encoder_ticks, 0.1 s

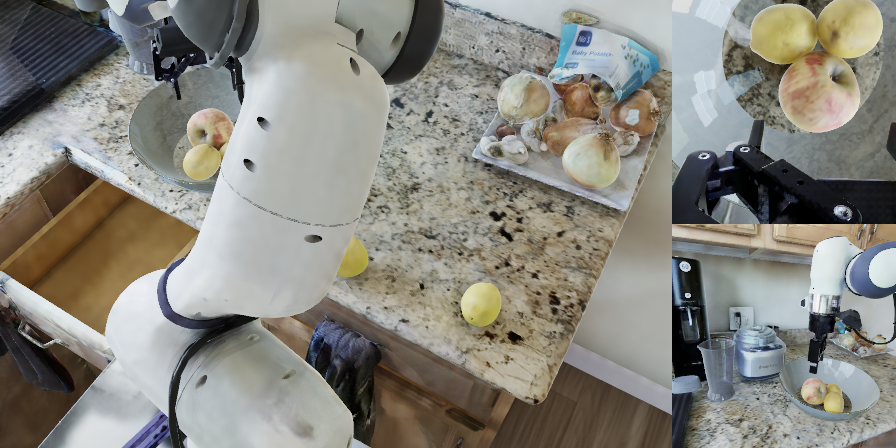R joints -12 30 58 -110 -31 124 16, 462 396 134, -2 -1 -100, -70 71 1, 88. Camera -168 -206 846, 54 31 -78, 49 -87 0
1911,2392,2711,794,1699,3455,2226,88

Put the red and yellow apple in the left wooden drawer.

1935,2424,2678,763,1648,3516,2219,88
